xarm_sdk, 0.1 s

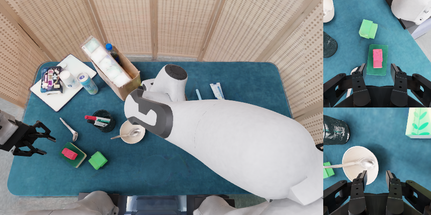R 374 59 123, -15 31 -94, 44 -83 -34, 36. L 238 442 153, -21 -41 -88, -89 45 1, 46. Camera 151 -4 855, 36 0 -93, 4 -100 2
right.set_servo_cartesian([374.5, 58.9, 122.9, -160.0, -0.3, 27.6])
right.set_gripper_position(359)
left.set_servo_cartesian([237.9, 441.8, 153.5, 179.6, -27.7, -116.5])
left.set_gripper_position(457)

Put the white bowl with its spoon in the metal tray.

right.set_servo_cartesian([370.3, 56.0, 122.7, -160.0, 0.1, 27.6])
right.set_gripper_position(360)
left.set_servo_cartesian([237.7, 441.7, 153.6, 179.6, -27.7, -116.5])
left.set_gripper_position(456)
